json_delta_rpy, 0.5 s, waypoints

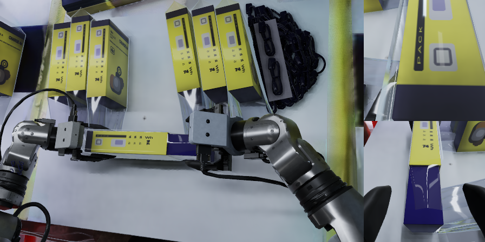R 236 -35 117, -5 90 -44, 100 4 -2, 73. L 230 152 56, 1 -83 -55, -100 -2 1, 43. Camera 150 -196 717, 19 28 -94, 8 -96 -27

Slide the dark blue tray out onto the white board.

{"right": {"position": {"x": -6.0, "y": 18.2, "z": -18.4}, "rotation": {"roll": -0.5, "pitch": 0.0, "yaw": -1.3}}, "left": {"position": {"x": 0.3, "y": 0.6, "z": -0.1}, "rotation": {"roll": 0.0, "pitch": -0.1, "yaw": 0.0}, "grip": 0.46}}
